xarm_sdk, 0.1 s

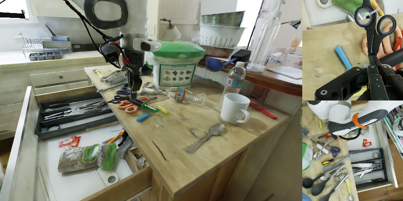R 520 -242 77, -2 0 -100, 45 89 -1, 4. Camera 186 -630 330, 66 59 -47, 68 -73 4
arm.set_servo_cartesian([519.6, -242.3, 76.8, -179.4, -0.9, 153.1])
arm.set_gripper_position(35)

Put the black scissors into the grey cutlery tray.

arm.set_servo_cartesian([501.8, -210.6, 81.9, -179.8, 0.1, 153.4])
arm.set_gripper_position(3)
